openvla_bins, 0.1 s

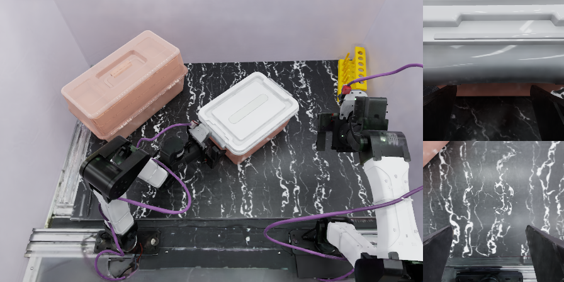R 351 1 817, 4 -17 99, 100 1 -4, 87. L 13 4 997, 77 -48 43, 63 66 -41, 90. Camera 941, -3 -50 -86

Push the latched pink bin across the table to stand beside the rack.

128 128 128 128 128 128 244 136 122 131 128 128 127 247
